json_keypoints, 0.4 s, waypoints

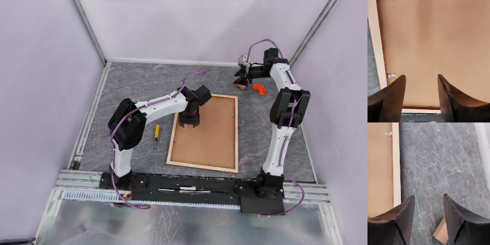R 538 -209 133, 25 83 -49, 96 -14 25, 39. L 270 25 91, 27 0 -96, 4 -100 1, 42. Camera -166 33 910, 48 2 -88, 6 -100 1
{"right": {"points": [507.0, -308.6, 191.6, 509.6, -204.4, 125.4, 565.6, -212.8, 140.2]}, "left": {"points": [237.6, 24.6, 206.4, 271.4, -6.0, 91.1, 269.0, 56.0, 90.7]}}

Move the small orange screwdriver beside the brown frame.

{"right": {"points": [512.3, -276.2, 132.2, 494.1, -172.6, 67.7, 551.0, -173.7, 75.5]}, "left": {"points": [259.2, 142.2, 205.9, 261.4, 112.5, 85.6, 261.5, 174.2, 86.2]}}
